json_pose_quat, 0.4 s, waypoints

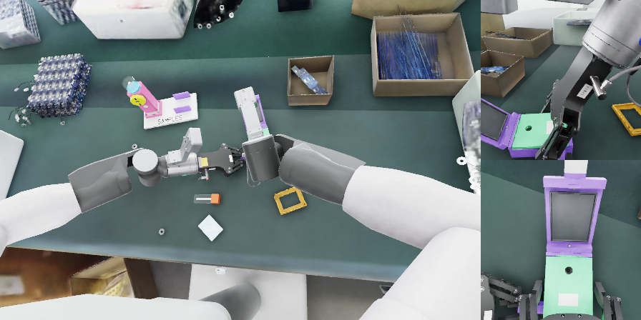R 449 -110 25, 45 13 -88, 26 -96 0, 70. L 414 -69 16, 24 -88 -41, -96 -26 0, 10. Camera 152 -204 737, 33 19 -92, 6 -98 -18
{"right": {"position": [0.449, -0.110, 0.025], "rotation": [0.033, -0.962, -0.128, -0.238], "gripper": 0.070}, "left": {"position": [0.414, -0.069, 0.016], "rotation": [0.331, 0.667, -0.508, 0.433], "gripper": 0.010}}

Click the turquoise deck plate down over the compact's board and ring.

{"right": {"position": [0.437, -0.112, 0.042], "rotation": [0.034, -0.963, -0.130, -0.235]}, "left": {"position": [0.416, -0.067, 0.016], "rotation": [0.330, 0.668, -0.507, 0.434], "gripper": 0.000}}
